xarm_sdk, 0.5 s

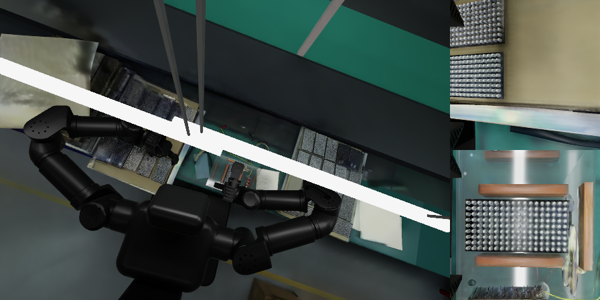R 184 -183 69, 4 -1 -100, -7 -100 1, 100. L 241 174 109, -27 3 -96, -12 -99 0, 100. Camera 131 -57 1177, 22 -5 -97, 24 -96 11
right.set_servo_cartesian([183.6, -183.1, 69.0, 179.7, -2.5, -4.2])
right.set_gripper_position(787)
left.set_servo_cartesian([240.9, 173.9, 108.8, -180.0, 15.8, -7.0])
left.set_gripper_position(790)

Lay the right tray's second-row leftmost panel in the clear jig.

right.set_servo_cartesian([185.2, -182.6, 90.6, 179.8, -2.7, -4.2])
right.set_gripper_position(792)
left.set_servo_cartesian([241.0, 174.2, 108.7, -179.9, 15.8, -7.0])
